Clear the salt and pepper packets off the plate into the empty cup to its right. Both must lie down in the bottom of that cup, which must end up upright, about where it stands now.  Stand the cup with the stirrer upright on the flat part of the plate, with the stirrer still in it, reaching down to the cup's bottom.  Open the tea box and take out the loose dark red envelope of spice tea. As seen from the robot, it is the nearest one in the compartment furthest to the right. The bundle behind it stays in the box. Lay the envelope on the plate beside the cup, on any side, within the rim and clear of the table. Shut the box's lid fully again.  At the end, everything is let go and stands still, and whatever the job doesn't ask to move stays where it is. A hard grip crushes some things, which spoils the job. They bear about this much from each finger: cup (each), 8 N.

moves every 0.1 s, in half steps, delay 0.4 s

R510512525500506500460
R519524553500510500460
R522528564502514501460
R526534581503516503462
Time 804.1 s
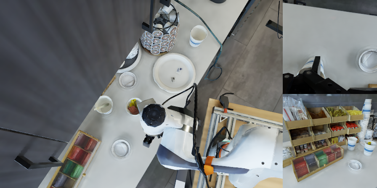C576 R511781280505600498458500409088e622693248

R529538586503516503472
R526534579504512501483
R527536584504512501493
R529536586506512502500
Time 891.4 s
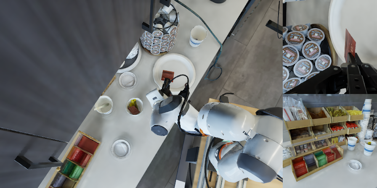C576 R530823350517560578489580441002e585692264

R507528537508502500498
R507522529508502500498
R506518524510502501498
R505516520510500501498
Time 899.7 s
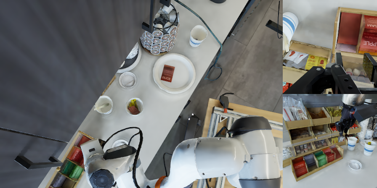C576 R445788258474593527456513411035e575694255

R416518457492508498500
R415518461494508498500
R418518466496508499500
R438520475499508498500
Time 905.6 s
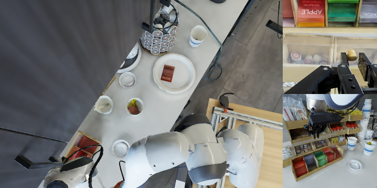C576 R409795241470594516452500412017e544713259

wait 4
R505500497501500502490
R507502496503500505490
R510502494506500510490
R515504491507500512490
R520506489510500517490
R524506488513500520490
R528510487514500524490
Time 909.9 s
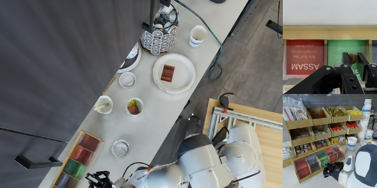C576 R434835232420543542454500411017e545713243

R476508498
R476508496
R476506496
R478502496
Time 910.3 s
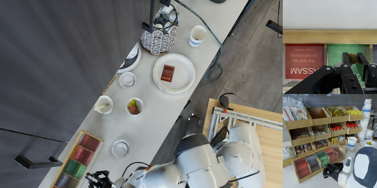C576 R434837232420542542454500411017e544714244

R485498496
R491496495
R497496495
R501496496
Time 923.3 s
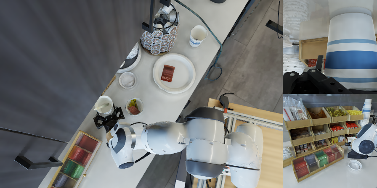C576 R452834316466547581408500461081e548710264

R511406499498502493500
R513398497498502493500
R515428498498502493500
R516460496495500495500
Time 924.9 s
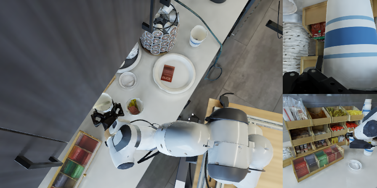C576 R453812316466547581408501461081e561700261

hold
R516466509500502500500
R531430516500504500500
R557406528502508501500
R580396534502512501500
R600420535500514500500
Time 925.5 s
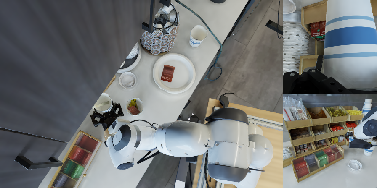C576 R453811316466547581408500462081e563700261

R610444538500516500500
R603466534501516498500
R602484536501518498500
R604492538502520499500
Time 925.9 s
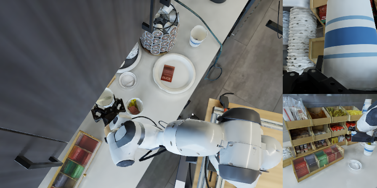C576 R457799320470547583406500466081e570696261

R598496536502520499500
R601498539502522499500
R603496540504522501500
R597494538504520501500
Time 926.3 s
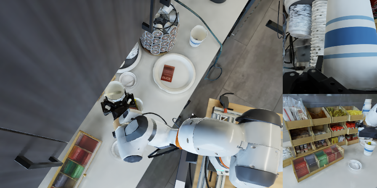C576 R472794327477548585403500474081e581692259

R599494539504522501500
R603494540503524503500
R596494536503522503500
R598496536503522503500
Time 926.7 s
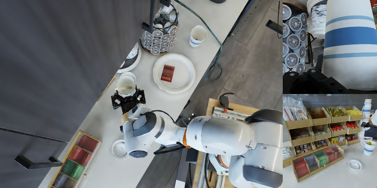C576 R482794332485548586402501482081e586691259

R602496538503524505500
R596496536503522505500
R598496536503522505500
R600496537503524503500
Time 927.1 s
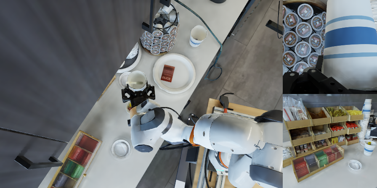C576 R496794339494548587400502492081e592690258

R596496534505522503500
R596502534505524503500
R598506535505524505500
R592508535505522505500
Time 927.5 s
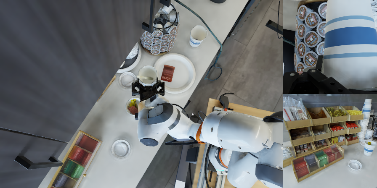C576 R509794345503548587400502502081e596690257

R592514535505522503500
R592518537505520503500
R584520535505518503500
R579532536507516504500
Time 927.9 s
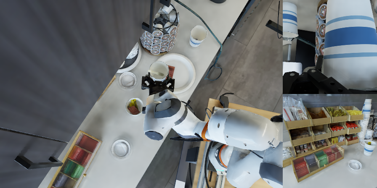C576 R521795350512549587401502512081e600690257

R575542537508516502500
R566546532508514502500
R556562531508512502500
R549574532508510502500
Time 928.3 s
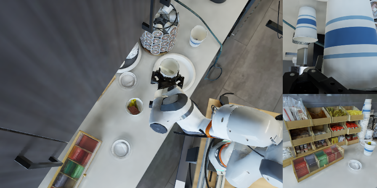C576 R532799354520550585402502521081e601690258

R542576530508508502500
R537584531506508502500
R533586530505506503500
R527580530505506503500
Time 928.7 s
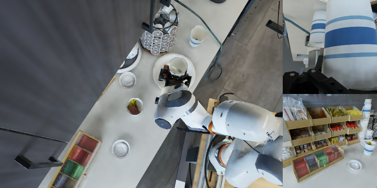C576 R542805358526549583404502529081e598690260

R516572527505504503500
R503562526505500503500
R496554524505498503500
R496544522505498503500
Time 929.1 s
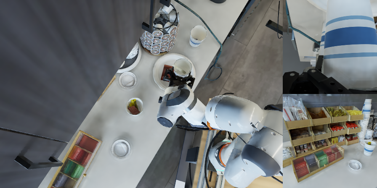C576 R549817360530548582406502534081e590691265

R497536518505498503500
R498530516505498503500
R498526514505498503500
R497524512505498503500
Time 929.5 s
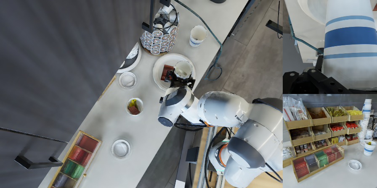C576 R551826361532548581406502535081e582694270

R497524510505496503500
R495522509505496503500
R495518511505496503500
R493512511505496503500
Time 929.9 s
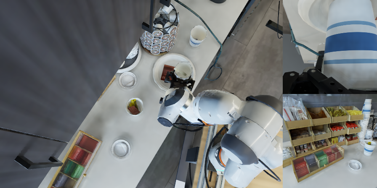C576 R552829361533548581407503536081e579695272

R491508512507496504500
R491504512507496504500
R491504512507496504500
R491504512505496503500
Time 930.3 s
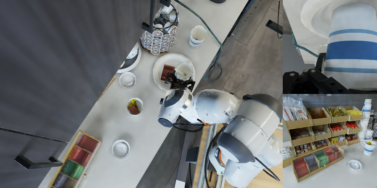C576 R552832360533549581407503536081e577696273

R493504511505496503500
R496502507
R498500506
hold
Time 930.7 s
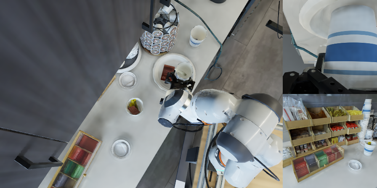C576 R552832361532548582406501535081e576696274

hold
hold
hold
hold
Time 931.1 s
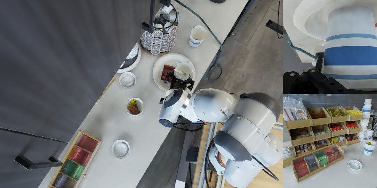C576 R551833362530547583406500534081e575697274

R502498499500500500508
R502498499500500500507
R502498499500500500506
hold
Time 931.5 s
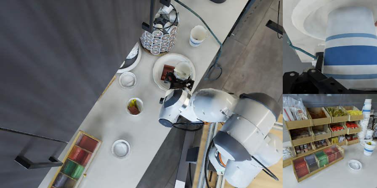C576 R551833362530547583406500534081e575697274

hold
hold
hold
hold
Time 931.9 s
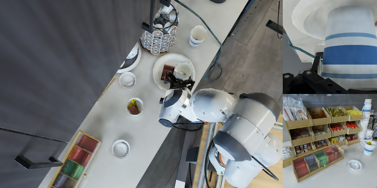C576 R551833362530547583406500534088e575697274

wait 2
R495498474
R487498449
R478498426
R476494413
R480468414
R484444421
R490412435
R496390447
R500378452
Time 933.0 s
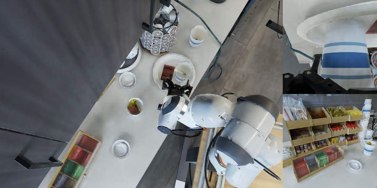C576 R547833352528547583405500532088e576695270

R504374453497504495500
R508408463497502495500
R512444470
R516474479497502495500
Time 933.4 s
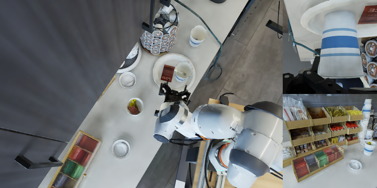C576 R543821345529546584406498533088e585692264

R517492484495504495500
R512496487496504493500
R509496488496504493500
R505494491
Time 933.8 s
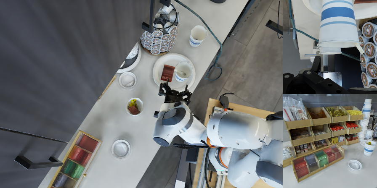C576 R542811342528546584406497533088e597690258

R501494496
R498496499
R498496501
hold
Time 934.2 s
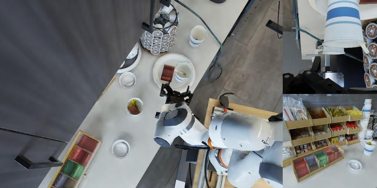C576 R544811340530547583406500534088e599690258

hold
hold
hold
hold
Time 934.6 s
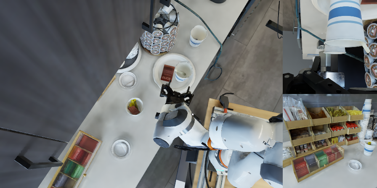C576 R544810340531547583406501534088e599690257

hold
hold
hold
hold
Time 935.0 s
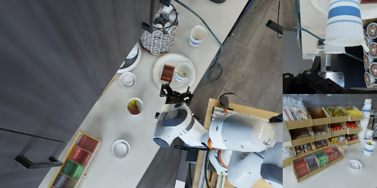C576 R544810340531547583406501534088e599690257

hold
hold
hold
hold
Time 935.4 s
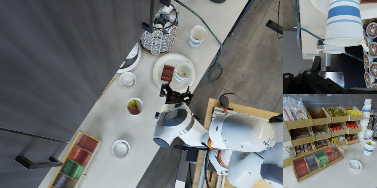C576 R544810340531547583406501534088e599690257

hold
hold
hold
hold
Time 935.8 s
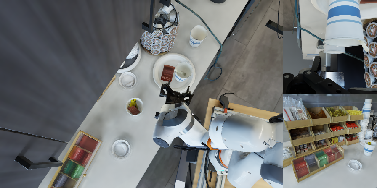C576 R544810340531547583406501534088e599690257

done
